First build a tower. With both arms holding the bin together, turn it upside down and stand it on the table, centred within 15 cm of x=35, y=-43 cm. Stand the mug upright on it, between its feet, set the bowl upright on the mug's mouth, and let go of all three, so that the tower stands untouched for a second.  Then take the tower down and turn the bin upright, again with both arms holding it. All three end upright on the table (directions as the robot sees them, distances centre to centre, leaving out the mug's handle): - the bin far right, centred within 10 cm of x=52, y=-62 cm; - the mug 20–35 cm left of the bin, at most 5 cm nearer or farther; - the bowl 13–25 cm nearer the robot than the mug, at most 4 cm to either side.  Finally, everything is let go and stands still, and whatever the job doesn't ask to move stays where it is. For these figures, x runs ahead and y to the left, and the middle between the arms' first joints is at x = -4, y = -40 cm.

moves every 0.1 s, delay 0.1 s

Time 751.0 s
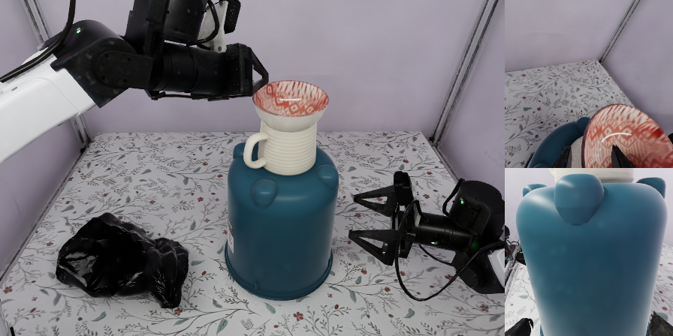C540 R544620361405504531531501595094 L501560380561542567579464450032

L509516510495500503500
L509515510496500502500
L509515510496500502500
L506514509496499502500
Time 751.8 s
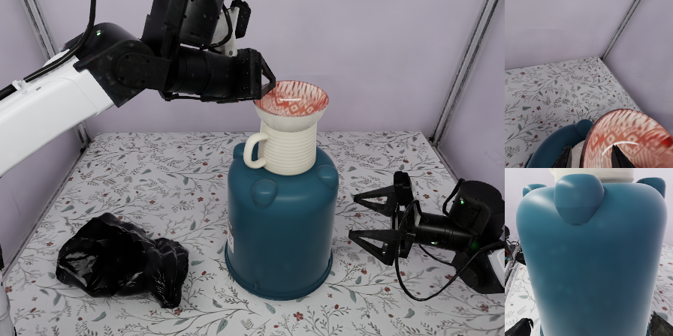C540 R544620361405504531531501595094 L504563382561544566580465450032

L503509505497500501500
L503509505497499501500
L502507504497500501500
L500505502
hold
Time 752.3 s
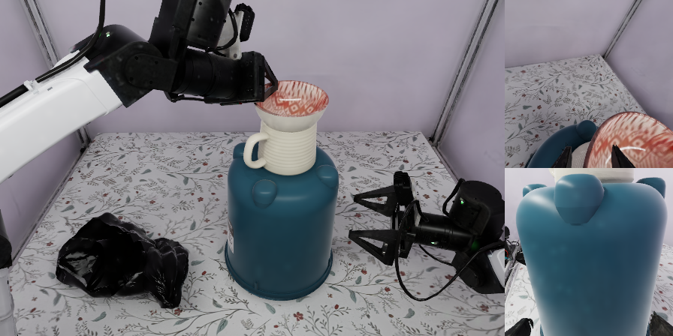C540 R544620361405504531531501595094 L505566384560546566580466451032

L499499498
L500497498
L500497498
L500497499
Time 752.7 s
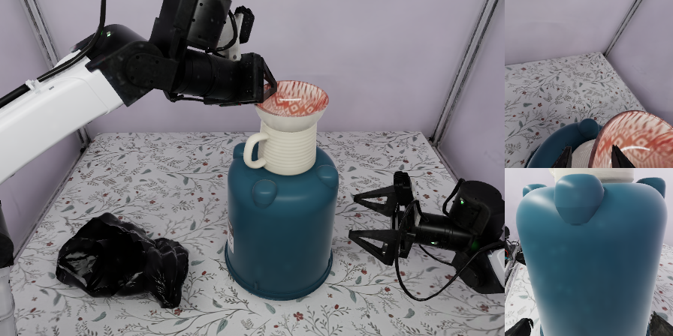C540 R544620361405504531531501595094 L504566384560547565580465452032

L500498499
L500498499
L500498499
L500498499
L500498499
L500498499
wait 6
L499498500501499500469
L499498500501499500469
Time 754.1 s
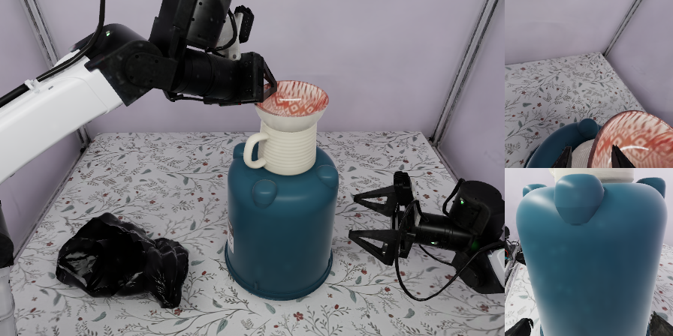C540 R544620361405504531531501595094 L505566384560547565580465452024

L499498500501499500484
L498500501501499500493
L498500501501499500493
L498500501501499500493
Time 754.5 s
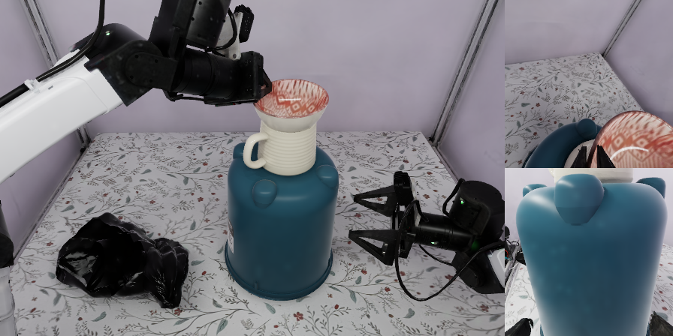C540 R544620361405504531531501595094 L505566384560547565580464452009

L498486501503500498493
L498472501506500495493
L499458501508500493493
L501445500510500491493
L503455501509500492493
L504478503505500496493
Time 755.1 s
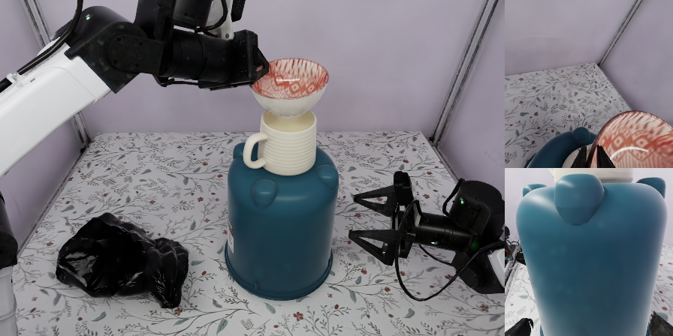C540 R544620361405504531531501595094 L503554383562538568578462450009

L506503504
L507507504
L508504505
L507501504
